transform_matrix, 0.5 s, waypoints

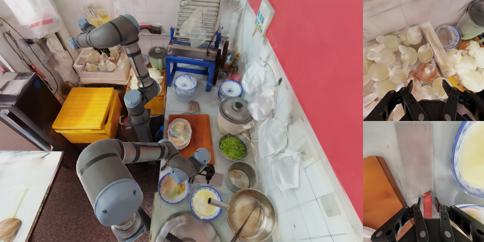R 377 -136 20, -13 4 -99, -29 -96 0, 43. L -323 828 175, 12 23 -97, 90 -43 1, 84. Camera 321 -504 1091, 0 58 -81, 100 1 0
right matrix: 0.948 -0.291 -0.132 0.377 -0.289 -0.957 0.036 -0.136 -0.136 0.004 -0.991 0.020; gripper: 0.043
left matrix: 0.412 0.904 0.116 -0.323 0.873 -0.428 0.232 0.828 0.260 0.006 -0.966 0.175; gripper: 0.084

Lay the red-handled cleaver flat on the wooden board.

right matrix: 0.912 -0.391 -0.127 0.378 -0.388 -0.920 0.049 -0.131 -0.136 0.004 -0.991 0.032; gripper: 0.000
left matrix: 0.411 0.904 0.116 -0.323 0.874 -0.427 0.231 0.828 0.259 0.006 -0.966 0.175; gripper: 0.083
